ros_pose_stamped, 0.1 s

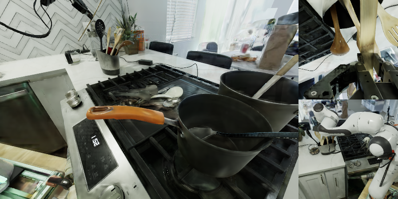R 649 -127 337, 45 -46 -77, 86 46 22, 22. Camera -50 -633 311, 80 22 -55, 24 -97 -3
pose: {position: {x: 0.6490, y: -0.1271, z: 0.3373}, orientation: {x: 0.513, y: 0.788, z: -0.074, w: 0.332}}
gripper: {position: 0.0219}

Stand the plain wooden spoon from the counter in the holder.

pose: {position: {x: 0.6774, y: -0.1456, z: 0.3432}, orientation: {x: 0.417, y: 0.820, z: -0.100, w: 0.379}}
gripper: {position: 0.0000}
